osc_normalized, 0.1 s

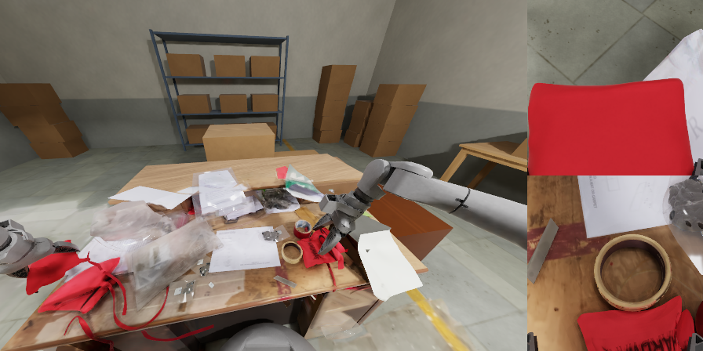R 429 -199 145, 3 38 -93, 100 -8 0, 97. L 364 794 115, 31 36 -88, 77 -64 1, 110. Base. Camera 49 22 679, 85 0 -52, 0 -100 0

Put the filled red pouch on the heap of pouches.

[0.000, 0.000, 0.000, 0.000, 0.000, 0.000, -0.61, 0.047, 0.004, 0.000, -0.003, -0.002, 0.004, -0.66, 0.000, 0.000, 0.000]
